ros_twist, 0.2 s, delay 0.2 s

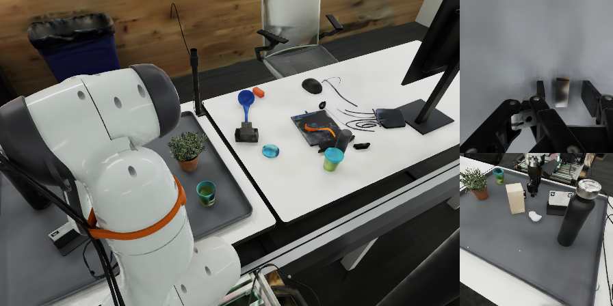R 387 67 16, 0 0 -100, 100 1 0, 45. Camera -203 -9 892, 61 -30 -73, -44 -90 0

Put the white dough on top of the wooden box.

twist: {linear: {x: 0.058, y: 0.046, z: 0.208}, angular: {x: 0.01, y: 0.02, z: -0.10}}
gripper: {position: 0.070}
